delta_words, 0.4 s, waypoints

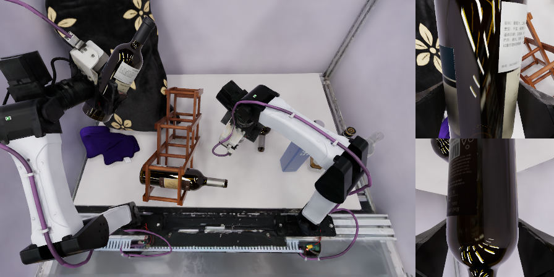R 131 625 454, 12 88 45, -82 -16 54, 75. L -266 427 408, 48 36 80, 76 27 -59, 75. Camera 853, -3 87 49, 100 3 0

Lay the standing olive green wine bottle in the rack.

R left 29 up 14 near 32 tipleft 26 close 41 L right 0 tipaway 0 close 41
